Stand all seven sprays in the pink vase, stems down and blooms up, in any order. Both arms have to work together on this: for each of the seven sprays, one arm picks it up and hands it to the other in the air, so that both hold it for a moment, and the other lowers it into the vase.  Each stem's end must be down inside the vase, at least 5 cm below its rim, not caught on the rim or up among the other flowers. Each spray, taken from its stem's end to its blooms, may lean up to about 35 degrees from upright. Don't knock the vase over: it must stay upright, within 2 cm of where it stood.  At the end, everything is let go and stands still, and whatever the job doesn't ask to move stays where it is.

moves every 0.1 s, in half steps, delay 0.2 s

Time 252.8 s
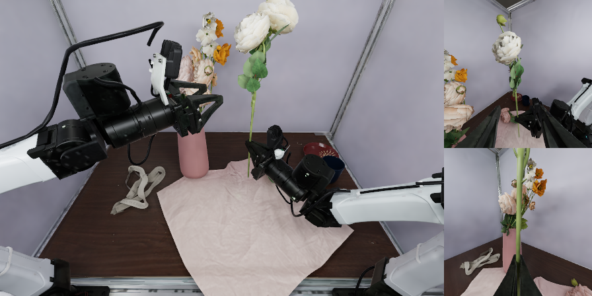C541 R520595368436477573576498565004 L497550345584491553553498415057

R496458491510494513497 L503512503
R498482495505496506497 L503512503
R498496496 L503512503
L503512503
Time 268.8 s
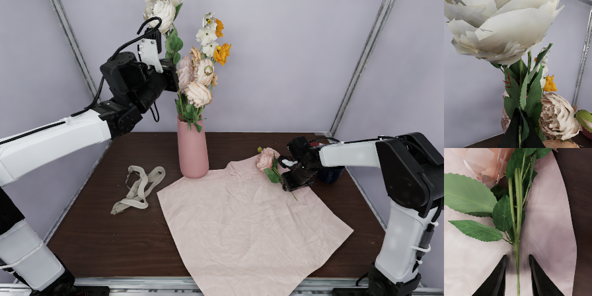C541 R570666381486595529593503537033 L468553404533481592594499466002

R501518488 L509574511496504491499
R501518488 L509576511494504492499
R501520488 L509588516494504492499
R501518488 L509592516493504490499
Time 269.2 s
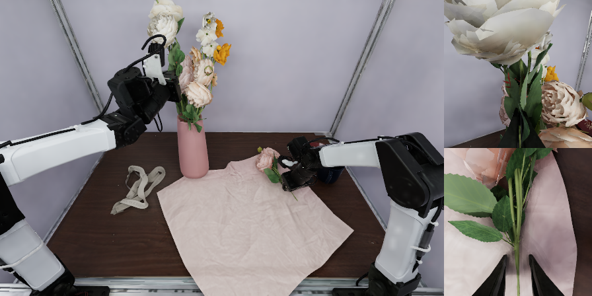C541 R570666381486595529593503537033 L468562405533481592594498466002

R501518488 L508576512495504489499
R501518488 L506576513493504485499
R501520488 L505570511495504485499
R501520488 L503560507497504484499
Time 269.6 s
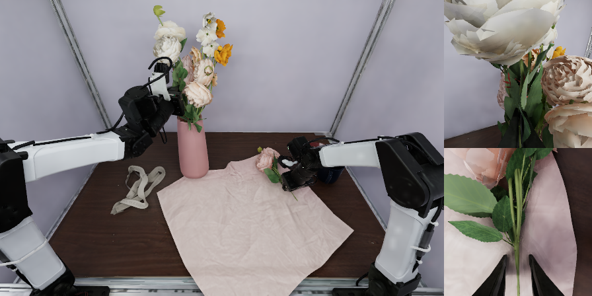C541 R570666381486594529593503537033 L469575408533484593594496466002

R502516490 L503560507497504484499
R499512494 L503552507497504484499
R499510494 L502546505497504484499
R499512494 L500540504497504484499
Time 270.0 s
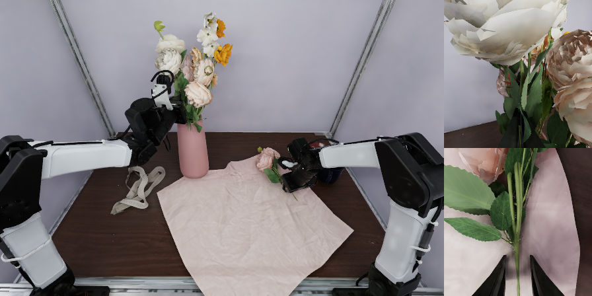C541 R570667380486595529593503537033 L469582409532483593594492466002

R499512494 L499534503496504486499
R499512494 L499530503497502488499
R501512493 L499530503498502490499
R501512493 L501532502498502490499
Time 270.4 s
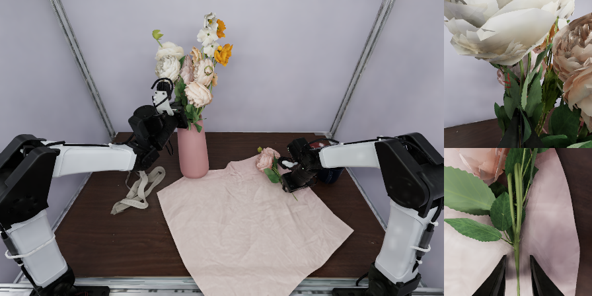C541 R570667380486595529593503537033 L469587410532482593593486466001

R499510494 L499538503496502491499
R498508496 L499534503495502494499
R500508496 L498526501496502495499
R500506496 L498518501496502495499
